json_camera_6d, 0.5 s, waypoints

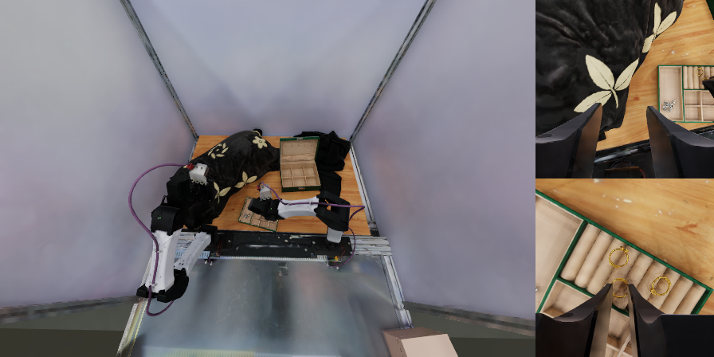R -11 161 960, -15 -18 97, 97 -23 10, 18. L -250 48 748, 23 -40 89, 97 20 -16, 45. Camera 949, -2 -51 -86
{"right": {"position": [-0.011, 0.161, 0.960], "rotation": [-0.202, -0.957, -0.210, 0.968, -0.227, 0.104], "gripper": 0.018}, "left": {"position": [-0.250, 0.048, 0.748], "rotation": [0.115, -0.894, -0.434, 0.966, 0.202, -0.161], "gripper": 0.045}}

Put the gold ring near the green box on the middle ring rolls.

{"right": {"position": [-0.011, 0.161, 0.959], "rotation": [-0.209, -0.957, -0.202, 0.967, -0.233, 0.100], "gripper": 0.004}, "left": {"position": [-0.250, 0.048, 0.748], "rotation": [0.116, -0.893, -0.434, 0.966, 0.204, -0.161], "gripper": 0.045}}
